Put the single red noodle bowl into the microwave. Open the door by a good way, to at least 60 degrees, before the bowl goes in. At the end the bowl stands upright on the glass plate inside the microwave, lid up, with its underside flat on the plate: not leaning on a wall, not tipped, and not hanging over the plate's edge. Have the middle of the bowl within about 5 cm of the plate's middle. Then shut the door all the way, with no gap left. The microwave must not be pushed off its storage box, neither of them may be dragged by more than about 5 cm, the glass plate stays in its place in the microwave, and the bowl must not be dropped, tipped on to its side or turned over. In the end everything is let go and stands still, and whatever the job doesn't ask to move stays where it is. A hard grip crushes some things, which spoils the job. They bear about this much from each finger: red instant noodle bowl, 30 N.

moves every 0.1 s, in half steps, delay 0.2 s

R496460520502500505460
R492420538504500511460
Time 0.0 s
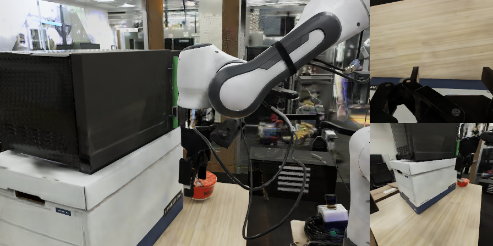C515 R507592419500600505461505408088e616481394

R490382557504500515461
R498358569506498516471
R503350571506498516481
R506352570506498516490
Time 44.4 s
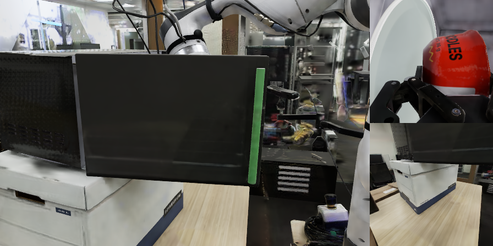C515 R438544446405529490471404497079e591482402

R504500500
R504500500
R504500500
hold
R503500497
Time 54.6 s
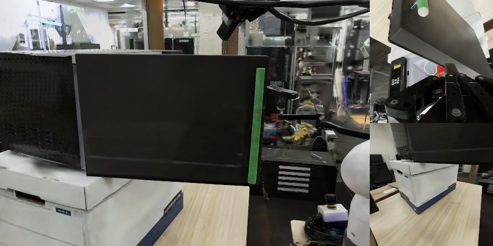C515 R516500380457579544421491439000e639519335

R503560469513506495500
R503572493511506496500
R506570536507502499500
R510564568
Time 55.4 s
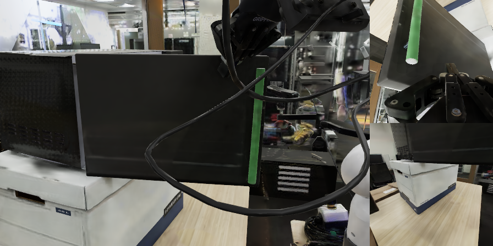C515 R516515376465578552417500444000e640526331

R509506604505484504500
R505506607505484504500
R502506606505482504500
R495508605505482504500
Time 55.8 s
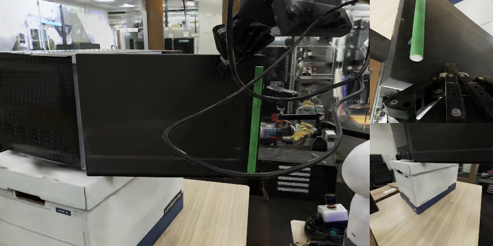C515 R517515388462577551419500441000e642526333

R489508604505480504500
R485508603505480502500
R480508600505480502500
R473508600505480502500
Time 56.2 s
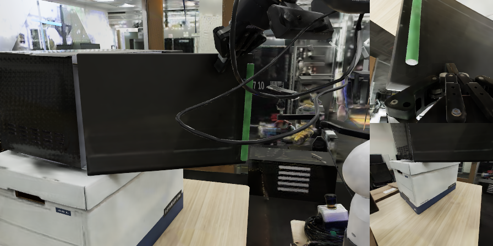C515 R517515405457575550423499436000e643523335

R471508596503480503500
R464508596503480503500
R460508596504480502500
R456506594505480502500
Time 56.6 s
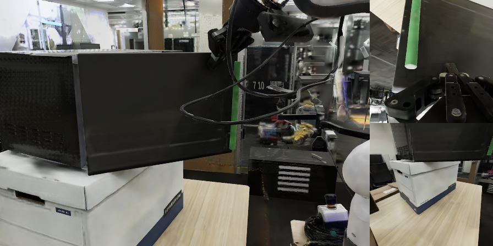C515 R514515419453574548427499431000e642517339

R451506592505480502500
R444504591505482502500
R443504589505482502500
R438502586505482502500
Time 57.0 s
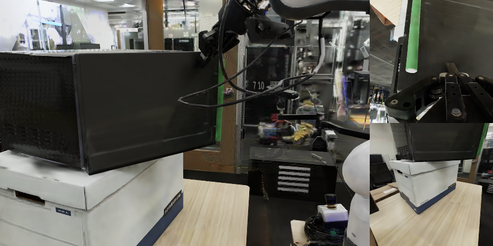C515 R508515432449573545433499426000e638508345

R432498584505482502500
R431494583505484502500
R423494580505484502500
R420492578505484502500
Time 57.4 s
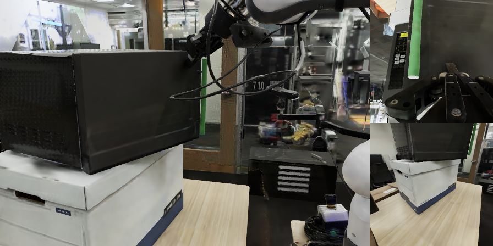C515 R500516444445572543438499422000e632498353

R420492572505484502500
R432492560505486502500
R436492555507488505500
R442492551507492505500
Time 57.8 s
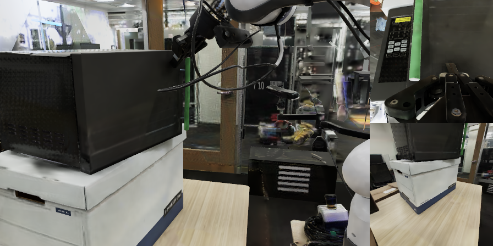C515 R491517452443572539443499418000e625491362

R452492544506494507500
R468494532505496504500
R483492519505496502500
R486490516507496503500
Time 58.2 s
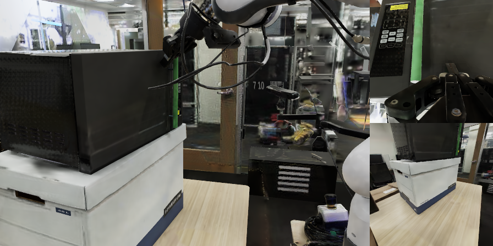C515 R485517457441571538445498416000e621487368

R486490516507496503500
R502482510507496503500
R518472504505498502500
R544440493505498502540
R572408481505498502540
R585378470505496502540
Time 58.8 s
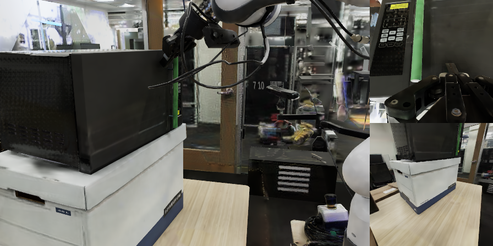C515 R485516457441571538445499416002e621487368

R587360462505496502540
R574362465504496500540
R559372471504496500540
R533418484503496499540
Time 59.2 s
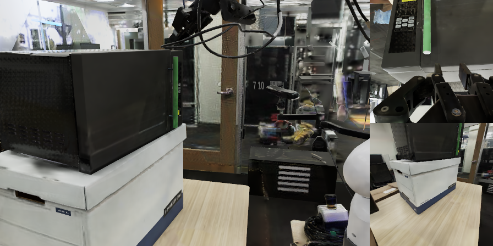C515 R495499455440570539445499417035e626490365

R516458494501496498539
R504488500501496498530
R499500502501496498520
R500502500501496498511
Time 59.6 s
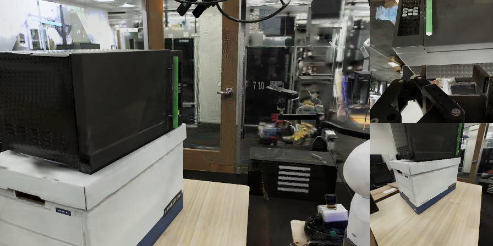C515 R500485452439569539445499416067e629491363

hold
hold
R503498497
hold
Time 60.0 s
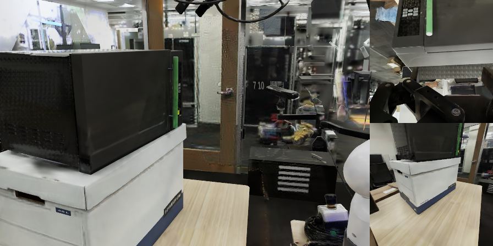C515 R500486452440570539445499416088e628490364

hold
hold
hold
hold
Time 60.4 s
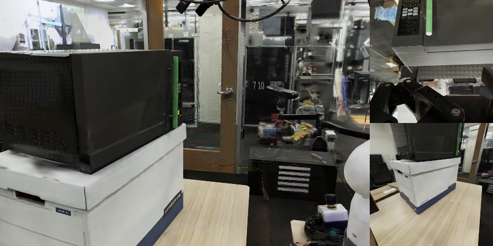C515 R500486452439570538447500415088e629490365

hold
hold
hold
hold
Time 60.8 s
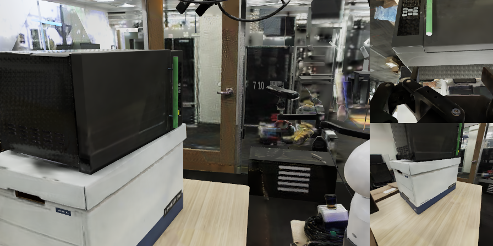C515 R500486452439570538447500415088e629490365

hold
hold
hold
hold
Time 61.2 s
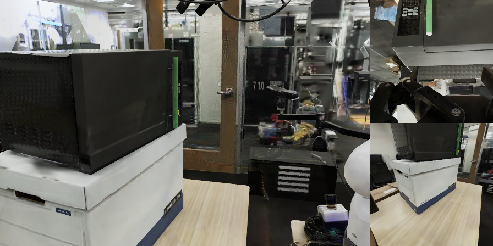C515 R500486452439570538447500415088e629490365

hold
hold
hold
hold
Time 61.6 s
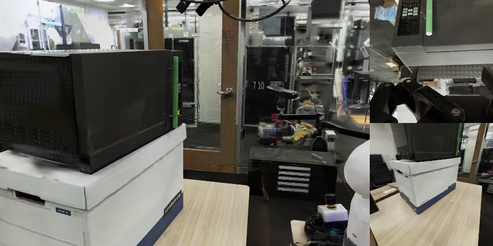C515 R500485452439570538447500415088e629490364

done
